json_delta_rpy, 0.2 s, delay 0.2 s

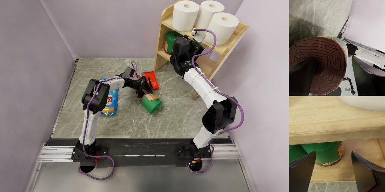R 481 -281 356, 70 -71 -7, -71 -69 -12, 67. L 360 -47 83, -15 -91 -37, 11 -39 91, 68. Camera -121 11 857, 52 -3 -86, -2 -100 2

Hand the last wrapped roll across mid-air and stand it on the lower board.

{"right": {"grip": 0.80}, "left": {"position": {"x": 0.3, "y": 0.1, "z": 0.0}, "rotation": {"roll": 0.2, "pitch": 0.2, "yaw": -0.3}, "grip": 0.33}}
